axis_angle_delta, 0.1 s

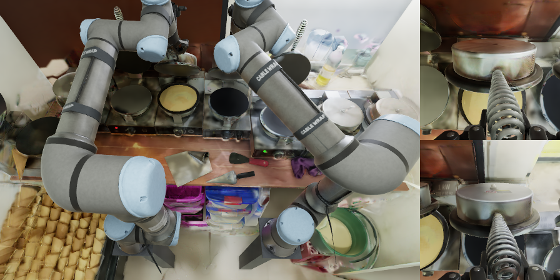R 555 -95 494, 44 0 -90, 0 -100 0, 34. L 566 152 483, 44 0 -90, 0 -100 0, 35. Camera -200 3 1018, 57 0 -82, 2 -100 2

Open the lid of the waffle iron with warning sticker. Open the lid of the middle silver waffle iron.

right position: 3.1 -0.1 1.7; rotation: 0.11 -0.99 -0.13 0.4; gripper: 2.5
left position: 2.8 0.0 1.9; rotation: 0.04 -1.00 0.02 0.4; gripper: 2.5
